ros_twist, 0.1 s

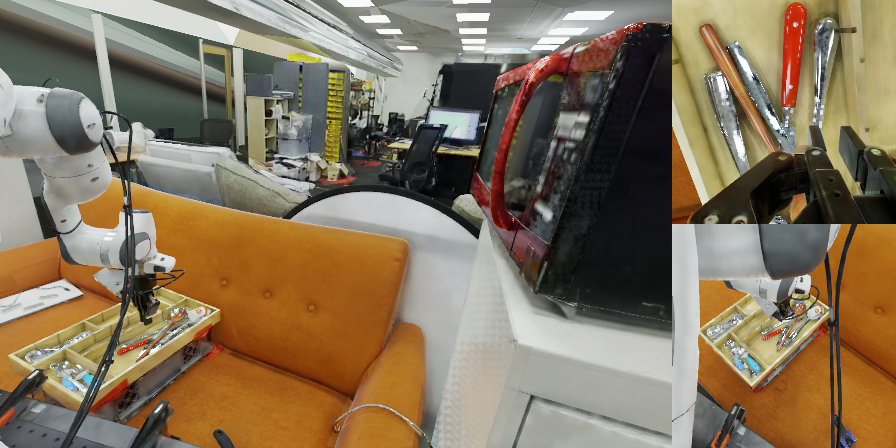R 567 252 176, -5 2 -100, 38 93 0, 17. Camera -134 -465 838, 92 19 -35, 22 -97 6

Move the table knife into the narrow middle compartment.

twist: {linear: {x: 0.006, y: 0.006, z: -0.075}, angular: {x: 0.00, y: 0.00, z: 0.00}}
gripper: {position: 0.018}
